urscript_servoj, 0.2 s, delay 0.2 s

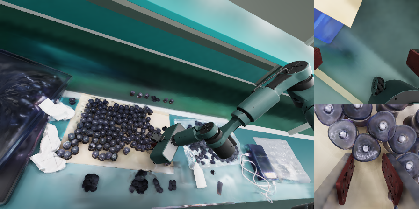R joints 35 45 119 125 13 -43 -91, 555 -322 22, 25 15 -96, 55 -83 1, 26. L joints -51 -97 106 -143 23 37 -24, 325 425 -103, 47 2 -88, 27 -96 13, 86. Base. Head -34 56. Camera 425 -22 577, 43 -56 -71, -43 -82 38
servoj([0.6179, 0.7800, 2.0771, 2.1822, 0.2281, -0.7482, -1.5915]) # right
rq_move(177) # right
servoj([-0.8938, -1.6977, 1.8416, -2.4894, 0.3965, 0.6499, -0.4160]) # left
rq_move(0) # left
set_base([0.000, 0.000, 0.0000])
set_head([-0.5993, 0.9775])

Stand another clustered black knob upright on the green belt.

servoj([0.6249, 0.8108, 2.0941, 2.1567, 0.2685, -0.7289, -1.5999]) # right
rq_move(234) # right
set_base([0.000, 0.000, 0.0001])
set_head([-0.5964, 0.9785])
